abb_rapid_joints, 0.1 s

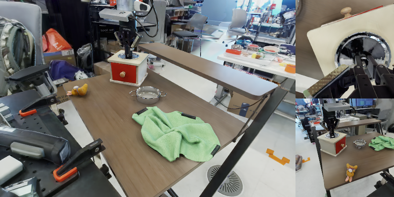R joints 16 52 4 -75 -5 127 5, 708 239 128, 0 0 -100, -28 96 0, 17. Camera 263 -374 355, 58 62 -53, 74 -67 4
MoveAbsJ [15.7,51.6,3.8,-74.5,-5.0,126.9,5.5], vmax, fine, tool0;
g_MoveTo 16.9;

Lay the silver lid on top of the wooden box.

g_MoveTo 41.8;
